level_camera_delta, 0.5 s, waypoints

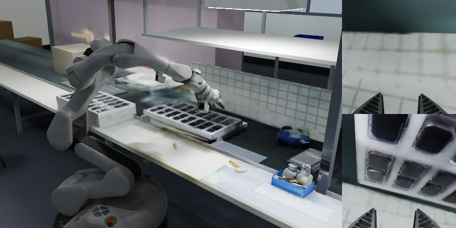R 254 619 1807, 47 61 64, -86 13 50, 47. L 103 582 2267, 83 46 32, -45 20 87, 43. Camera 810, 0 34 94, 100 0 0

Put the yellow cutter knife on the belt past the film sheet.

R342565371499462509501 L500500500500500500501
